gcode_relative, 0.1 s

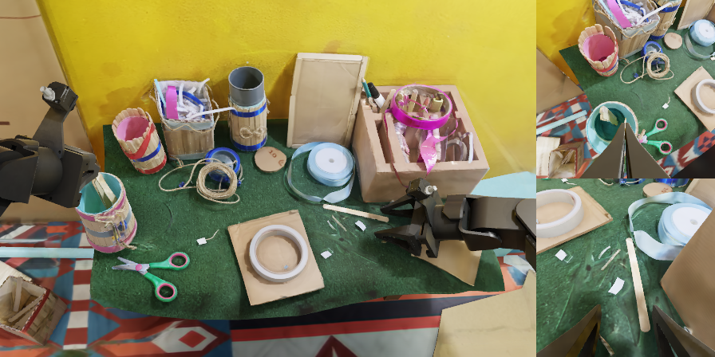R 534 -191 19, 34 74 -58, 91 -42 0, 49. L 556 270 191, 49 -38 -78, -47 -87 13, 0. Camera 184 93 738, 53 -10 -84, -10 -99 6

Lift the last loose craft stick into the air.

T1 G91 G1 X0.4 Y-0.5 Z-1.4 A0.0 B0.0 C0.0 S49.1
T2 G91 G1 X0.2 Y-0.3 Z-5.1 A-0.4 B0.1 C0.3 S0.0
